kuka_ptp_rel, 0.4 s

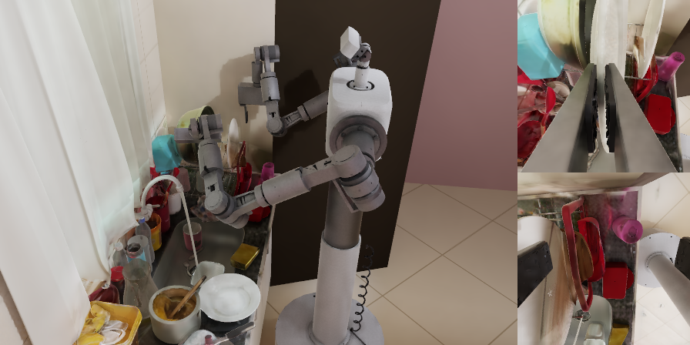R joints 151 -104 -55 -109 -70 140 19, 401 -430 342, -1 0 -100, -100 2 1, 94. L joints -149 -89 155 -85 -62 57 8, 575 -80 427, 16 -76 -63, -98 -19 -1, 4. Camera 116 1552 1426, 12 -82 -56, -99 -14 0

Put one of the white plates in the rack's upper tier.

L: PTP_REL {A1 1.83, A2 -7.77, A3 -6.37, A4 7.09, A5 2.94, A6 3.95, A7 6.65}
L: GRIP(0.0)
